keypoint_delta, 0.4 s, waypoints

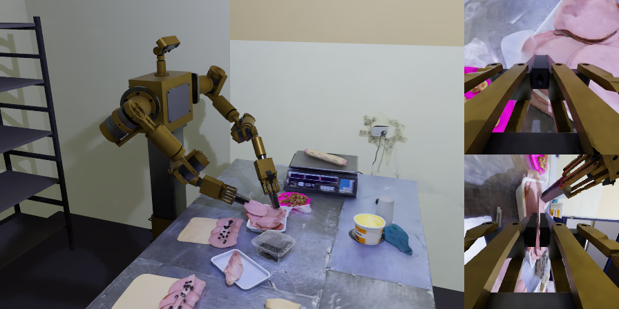R 65 852 1700, 91 27 -30, 26 -96 -9, 4. L 203 867 1693, 26 78 -57, -92 1 -40, 0. Camera 914, 0 34 94, 100 0 0

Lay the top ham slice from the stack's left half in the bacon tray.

R499482500502495500500504501 L498485502500501502500501502
